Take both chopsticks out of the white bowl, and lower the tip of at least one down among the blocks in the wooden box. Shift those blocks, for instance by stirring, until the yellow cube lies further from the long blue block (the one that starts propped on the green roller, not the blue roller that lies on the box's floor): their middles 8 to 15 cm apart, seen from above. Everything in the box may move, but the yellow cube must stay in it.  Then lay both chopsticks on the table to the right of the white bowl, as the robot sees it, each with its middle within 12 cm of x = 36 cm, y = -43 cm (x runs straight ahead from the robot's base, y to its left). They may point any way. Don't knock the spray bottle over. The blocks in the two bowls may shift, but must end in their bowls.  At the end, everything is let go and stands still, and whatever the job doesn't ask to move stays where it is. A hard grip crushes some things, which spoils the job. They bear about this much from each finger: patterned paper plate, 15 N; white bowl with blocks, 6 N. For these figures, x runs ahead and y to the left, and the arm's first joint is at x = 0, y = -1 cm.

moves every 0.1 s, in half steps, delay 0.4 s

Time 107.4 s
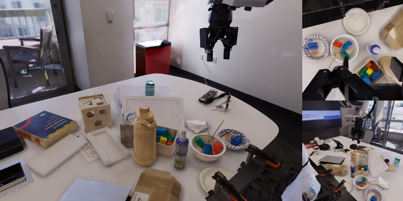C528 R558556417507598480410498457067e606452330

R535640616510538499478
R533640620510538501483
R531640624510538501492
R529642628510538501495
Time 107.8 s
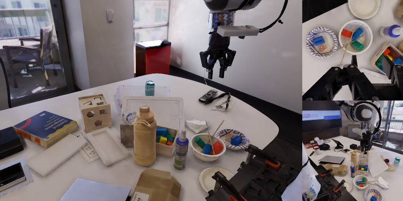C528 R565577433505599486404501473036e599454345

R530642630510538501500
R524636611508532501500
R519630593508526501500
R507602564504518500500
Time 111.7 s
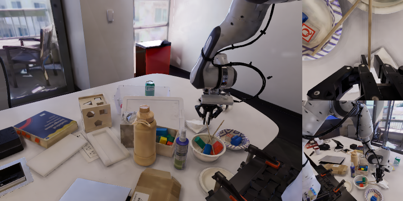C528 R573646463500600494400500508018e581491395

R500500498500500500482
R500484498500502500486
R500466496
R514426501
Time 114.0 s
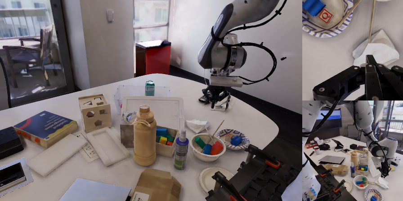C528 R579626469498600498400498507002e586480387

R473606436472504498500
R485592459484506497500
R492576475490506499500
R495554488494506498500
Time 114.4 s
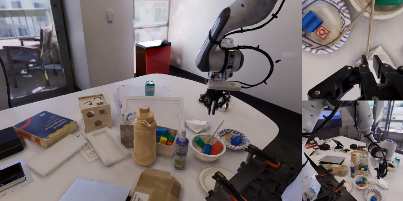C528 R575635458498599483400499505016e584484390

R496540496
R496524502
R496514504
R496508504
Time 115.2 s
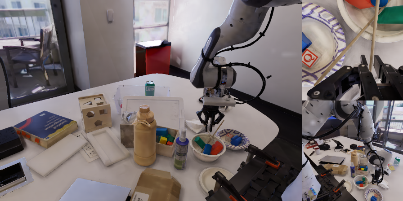C528 R573650452499597475400500506018e582493396

hold
R500500498500500500482
R500500500500500500482
R500482500500500500486
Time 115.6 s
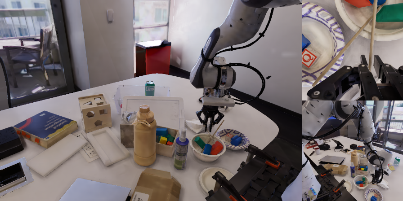C528 R573650452498597475400500508018e582494396

R500466502
R514426503
R528388504
R544368499
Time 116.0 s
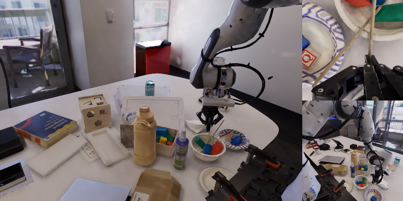C528 R573651452498597475400500508004e582493396

R555362490
R551386478496496498497
R542414471494494498497
R530448466494492498497
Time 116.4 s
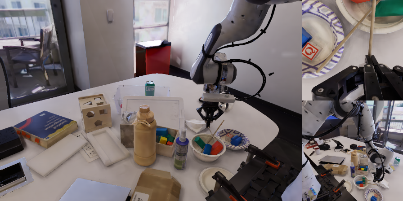C528 R574642457497597478400499509004e583489394

R520470466494492498497
R516482469494492496497
R514484471494492496497
R514484473496492496497
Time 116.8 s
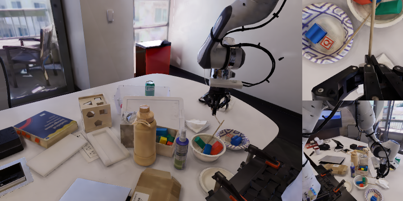C528 R579630458497598478401499511004e586482389

R512482475496492498497
R510482477496492498497
R507484483498494498497
R503488492
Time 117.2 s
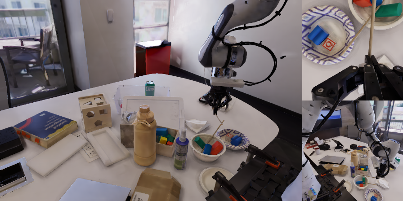C528 R580629457497597477401499511004e587480388

R500496496
hold
R500504502
R500504504
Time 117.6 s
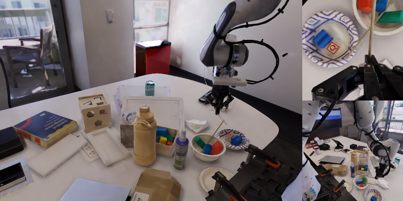C528 R581627455498597476400500508004e587479387

R500504504
R500504504
R500504504
R500504504
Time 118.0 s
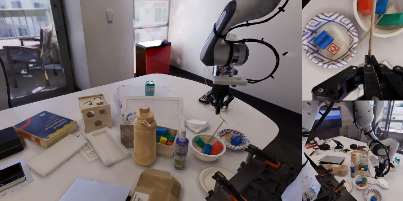C528 R581626454499597475400501507004e587478386

R500504504
R500504504
R500504504
R500504504
R500504504
R500504504
R500504504
R498504506
R498502506
R498502506
R498500504
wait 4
R513500511502494502497
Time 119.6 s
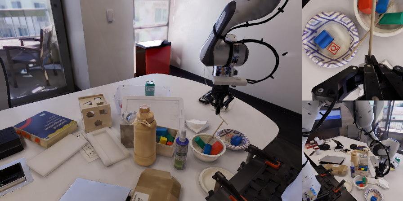C528 R581627454499597476400501507004e587478386

R524500522504486504497
R556504546508466505497
R583510566513450507497
R606528576517438509497
R616546578517432511497
R611580568519428511497
R605606561519426511497
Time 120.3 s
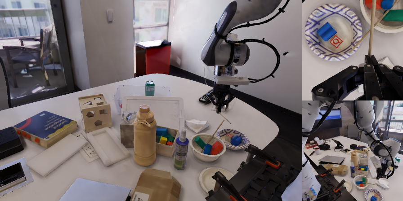C528 R586627459500598480400499493004e589480388

R597616559519424511497
R593616561519424513497
R585596572519426513497
R580576580519430513497
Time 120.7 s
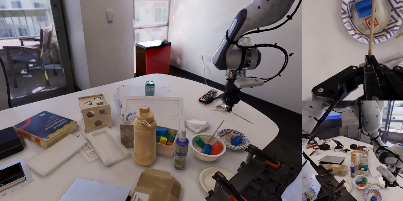C528 R603633469502599489407497463004e596485393

R555566568515450511497
R532566554511468507497
R507558536506482506497
R492552527504490504497
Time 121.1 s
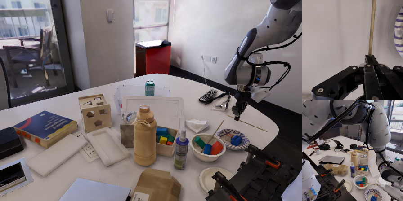C528 R620650477499600498431498427004e610498401

R487532521504494504497
R491516519504496504497
R495502514
R497496512
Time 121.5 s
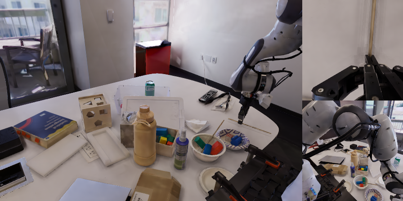C528 R625658481497600501441499419004e617507404

R497494510
R497496508
R498496506502500502515
R500498502502500502515
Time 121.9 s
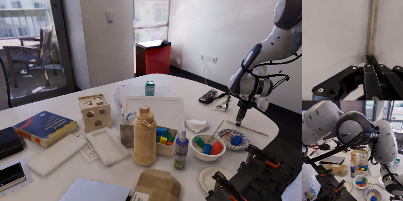C528 R624662483497600502442499418004e617511405

R500500500500500500514
hold
hold
hold
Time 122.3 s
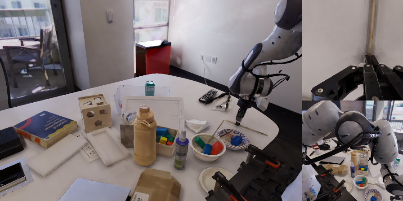C528 R624661484496600503443500418011e618511405

hold
hold
hold
R500482498
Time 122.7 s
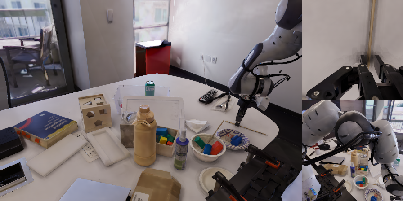C528 R624661484495600503443500418020e618511405

R500462498
R489436489496520498500
R476410478490538499500
R463408459484558499500
R452412443478570500500
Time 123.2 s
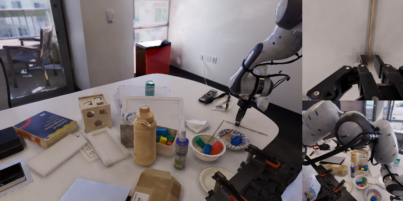C528 R624661484495600503443500418020e618510405

R449420436476576498500
R451426431476580498500
R453428431476580498500
R455426431478582498500
